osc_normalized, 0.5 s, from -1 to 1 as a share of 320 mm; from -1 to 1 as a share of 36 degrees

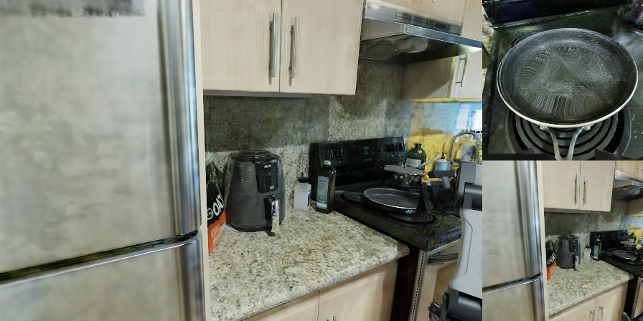R 333 -394 46, 85 -18 -50, -23 -97 -3, 73. Camera -248 652 453, 91 -36 -20, -37 -93 0

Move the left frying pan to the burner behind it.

[0.014, -0.003, -0.041, -0.002, -0.004, 0.000, -0.99]
